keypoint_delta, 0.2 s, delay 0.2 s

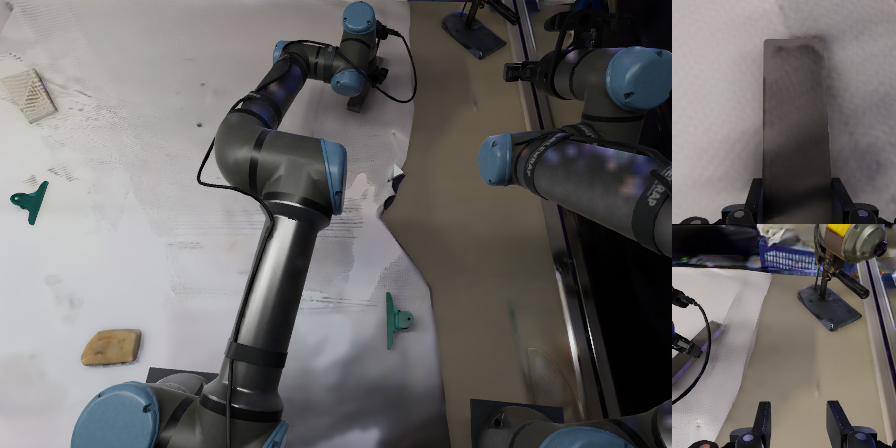R 368 568 592, -7 64 76, 100 0 9, 40. L 85 876 863, 14 93 33, 93 -1 -38, 46. Camera 897, -1 92 40, 100 1 0

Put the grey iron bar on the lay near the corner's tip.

R500500500495500500504500500 L501500500531499487468500513
